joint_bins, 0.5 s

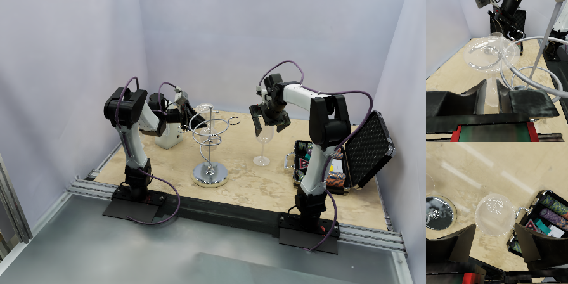R joints 31 85 74 -44 1 0, 311 -124 172, 49 27 -83, 50 -87 1, 88. L joints -1 80 24 64 73 -3, 286 132 192, 26 -96 3, -96 -26 -8, 23. Camera -829 -173 859, 81 19 -55, 23 -97 0

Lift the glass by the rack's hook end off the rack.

128 128 127 129 129 128 255 128 128 128 128 128 128 64
